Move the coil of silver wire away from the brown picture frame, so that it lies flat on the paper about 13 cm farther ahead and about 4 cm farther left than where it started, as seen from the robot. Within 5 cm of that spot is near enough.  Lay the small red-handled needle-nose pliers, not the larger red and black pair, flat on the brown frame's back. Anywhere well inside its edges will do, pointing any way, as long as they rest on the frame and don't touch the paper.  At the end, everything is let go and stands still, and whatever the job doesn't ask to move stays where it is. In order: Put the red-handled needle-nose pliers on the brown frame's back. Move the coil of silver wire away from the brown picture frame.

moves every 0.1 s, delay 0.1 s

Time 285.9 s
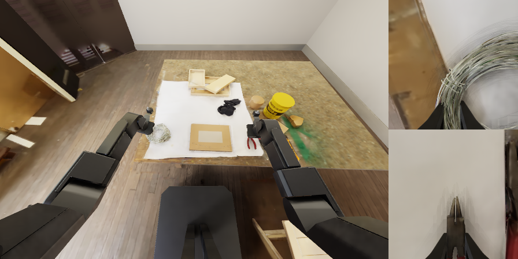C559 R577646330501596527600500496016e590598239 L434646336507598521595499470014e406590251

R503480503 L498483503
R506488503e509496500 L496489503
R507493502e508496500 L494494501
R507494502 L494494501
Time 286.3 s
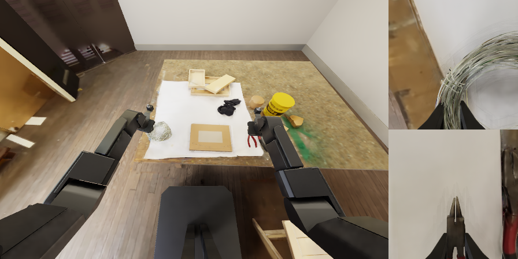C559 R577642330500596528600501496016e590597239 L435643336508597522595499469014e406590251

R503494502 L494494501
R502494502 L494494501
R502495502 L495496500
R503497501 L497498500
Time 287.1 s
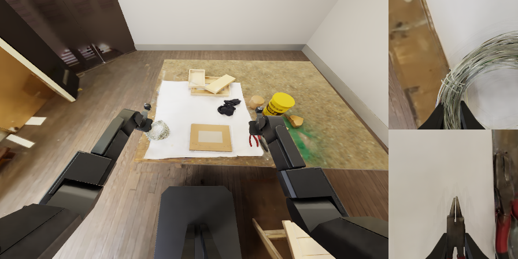C559 R578641331501596529600500496016e592597239 L433641337508597523596499470014e404589250

L503500499
L503500500
hold
hold
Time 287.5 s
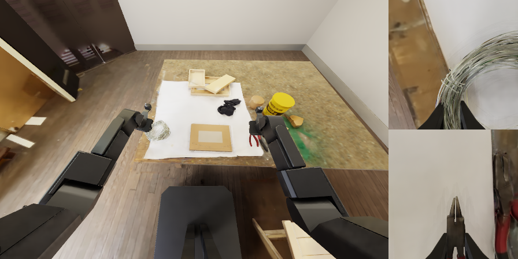C559 R578640331501596529600500496016e592597239 L434641336508597523595499470014e404588250

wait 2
R489500500500494500490 L500500505500499500490
R477500500500489500490 L499500511500498500490
R465500500500485501490 L498499520500496500490
R459499501500483501490 L499498526501495500490
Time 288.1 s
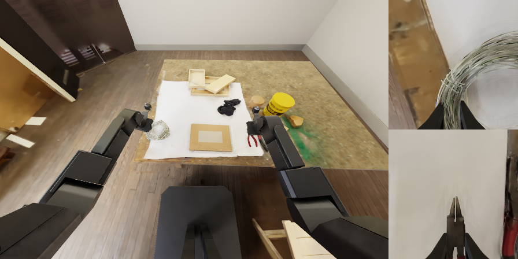C559 R573641331499596529600499506016e592596240 L433641338508597523596499471014e404588252

R470498501500489501490 L503498520
R469498501500489501490 L503500519500498500490
R462499501500485502490e500497512 L500501523500497501490e506492523
R466500500500488502490e501496512 L501499521500497500490e504492521
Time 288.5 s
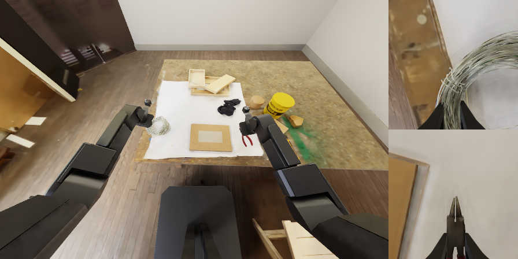C559 R563640331494596528597499523016e592596243 L432642345506597523597500476014e407587258

R470500500500488500490 L501497521500497500490
R468501499500486500490 L501500522500496499490
R473500500500489500490 L503500519500497499490
R471501500499489501490 L502499521500497499490
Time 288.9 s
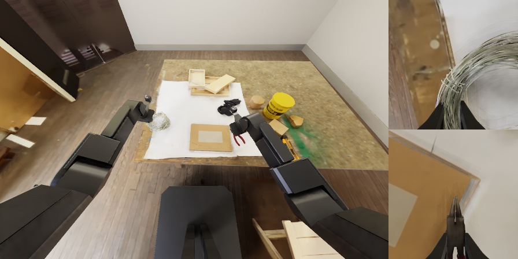C559 R551640332489596527591499541016e591595248 L432642352505597524598500480014e409585265

R462502499499485501490 L501500524500496500490
R467503499499489502490 L501498520500497500490
R466503499499489502490e493497516 L502498520500497500490
R463504497498486501490e494495520 L500501521500496500490
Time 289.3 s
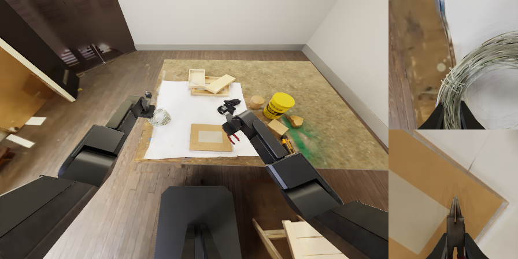C559 R540639332484595526584499555016e590594253 L432642359504597524599500485014e412582271

R472502499499488499490 L502500518
R473502500499489500490 L502501514500498500490
R468504498498488501490 L501505512
R466503498498489502490 L502505511499498500490
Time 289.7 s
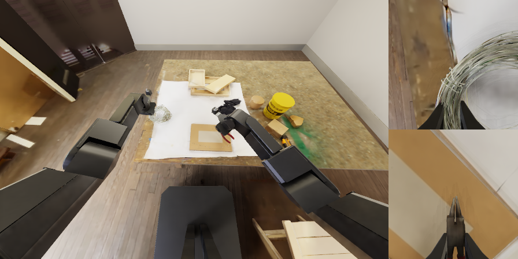C559 R531639333481596522573498569016e588592259 L431643364503597525599500488014e415580276

R470504498499490502490 L502504509
R478508498499491500490 L502505508
R481509497498492500490 L502505507
R484506498499495501490 L503502506
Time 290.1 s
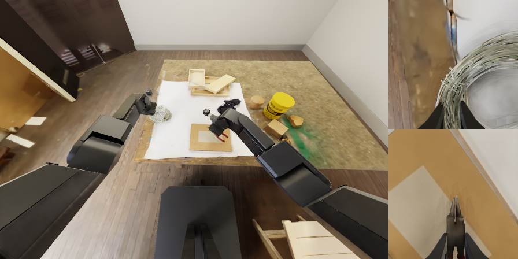C559 R523641333477595519563499578016e585591264 L431646367503597524600499490014e417579280

R488507498e496498507 L503500504
R491509497e497498505 L503499504
R494510497 L503499505
R496510498 L504500505
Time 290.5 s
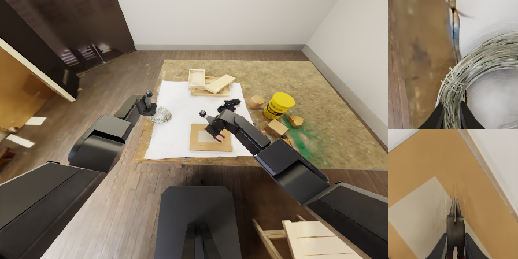C559 R519643333476595519560499580016e584591266 L430648367503597524600499491014e417578281

R495510498 L504499505
R495510498 L504499505
R494507498 L504499504
R493504497 L504499504
